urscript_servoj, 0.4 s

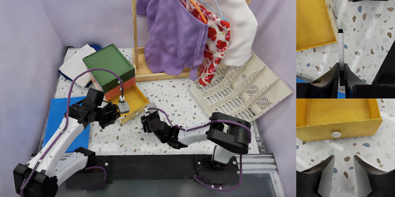R joints 69 96 32 36 33 20, 217 35 65, 77 50 -40, 52 -85 -7, 38. L joints -22 55 45 -52 23 42, 179 183 138, 26 -52 -82, -93 -37 -6, 9. Camera -157 31 973, 48 -1 -88, -1 -100 1
servoj([1.2020, 1.6780, 0.5663, 0.6310, 0.5718, 0.3489]) # right
rq_move(143) # right
servoj([-0.3851, 0.9617, 0.7846, -0.9052, 0.3954, 0.7270]) # left
rq_move(227) # left

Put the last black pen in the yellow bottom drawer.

servoj([1.2323, 1.4322, 0.5746, -0.0273, 0.5606, 0.6483]) # right
rq_move(161) # right
servoj([-0.3279, 1.1603, 0.8097, -0.6022, 0.4935, 0.7565]) # left
rq_move(255) # left
